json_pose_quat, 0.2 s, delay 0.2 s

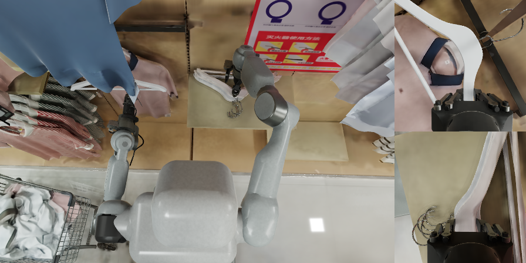R 652 -218 87, 0 0 -100, 98 -20 0, 46. L 598 264 283, 100 0 1, -1 -48 88, 23. Camera -9 -47 1312, 34 2 -94, 2 -100 -1
{"right": {"position": [0.652, -0.218, 0.087], "rotation": [0.001, -0.775, -0.632, -0.001], "gripper": 0.046}, "left": {"position": [0.598, 0.264, 0.283], "rotation": [0.362, 0.603, 0.361, 0.612], "gripper": 0.023}}

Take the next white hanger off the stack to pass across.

{"right": {"gripper": 0.001}, "left": {"position": [0.602, 0.263, 0.272], "rotation": [0.362, 0.604, 0.362, 0.611], "gripper": 0.000}}
